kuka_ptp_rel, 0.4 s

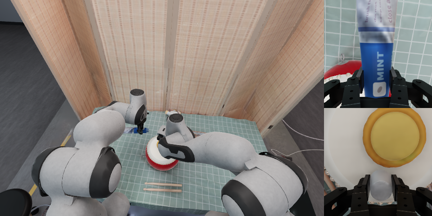R joints -19 1 48 -139 -1 140 -80, 424 -12 157, 0 0 -100, 91 -42 0, 30. L joints 63 4 -70 -128 5 129 -146, 525 185 217, 0 0 -100, 100 1 0, 32. Camera -51 50 1059, 68 1 -73, 5 -100 4

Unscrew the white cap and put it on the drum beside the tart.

R: PTP_REL {A1 -0.03, A2 0.31, A3 0.05, A4 0.14, A5 -0.50, A6 0.02, A7 0.39}
R: GRIP(48.0)
L: GRIP(0.2)
